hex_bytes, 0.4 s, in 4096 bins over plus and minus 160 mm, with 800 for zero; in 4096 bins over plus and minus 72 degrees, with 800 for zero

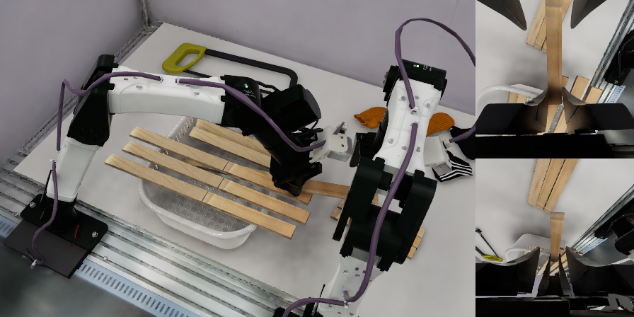R 240 710 530, 1 100 1, -9 1 -100, 53. L 125 747 537, 59 81 -7, -11 0 -99, 28. Camera 904, 0 78 63, 100 0 0

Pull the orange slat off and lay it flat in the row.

7FD7FC8058008007FC68D8047F68017FE8057FED58
